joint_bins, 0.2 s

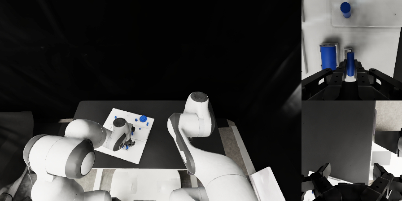R joints 0 -41 -1 -152 0 112 46, 334 -258 313, 0 0 -100, -100 3 0, 85. L joints 6 7 -23 -155 10 161 -52, 384 117 54, 0 0 -100, -33 -94 0, 13. Camera -62 -61 1132, 62 0 -79, -3 -100 -2

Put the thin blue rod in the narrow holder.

128 128 128 128 128 128 128 255 128 130 130 128 130 130 128 0
